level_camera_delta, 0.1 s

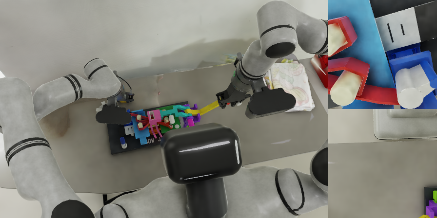R 179 677 384, -3 99 14, -98 0 -21, 21. L -143 854 499, 2 94 34, -100 0 5, 24. Camera 870, 0 88 48, 100 0 0

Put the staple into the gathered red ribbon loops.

R500500500500500500498 L500500500500500500476
